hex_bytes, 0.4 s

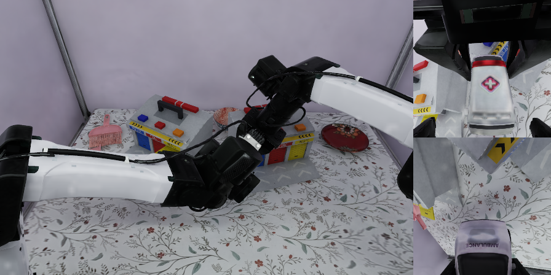R 93 468 521, -45 89 11, 75 44 -48, 44. L 51 465 466, 25 46 85, 73 49 -48, 91. Camera 657, -1 64 77, 100 1 0

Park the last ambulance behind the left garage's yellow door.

800800800800800800FFF7D88278918277DA8100AD
